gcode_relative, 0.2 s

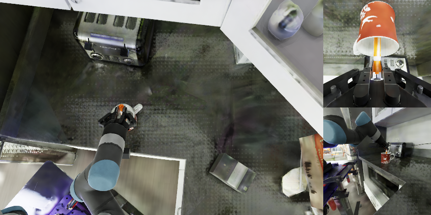R 519 145 132, 64 46 -61, -59 81 -1, 15. Camera 444 -97 930, 21 16 -96, 60 -80 0

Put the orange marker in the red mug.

G91 G1 X0.1 Y0.3 Z-1.8 A0.0 B0.0 C0.0 S0.0
